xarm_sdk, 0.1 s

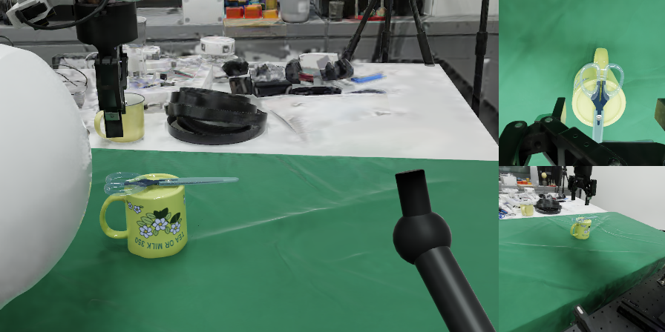R 546 16 185, 0 0 -100, 98 21 0, 88. Camera -217 -205 464, 92 5 -40, 6 -100 0
arm.set_servo_cartesian([546.1, 16.3, 185.3, -179.8, -0.2, 102.3])
arm.set_gripper_position(843)

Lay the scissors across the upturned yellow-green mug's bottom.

finish()
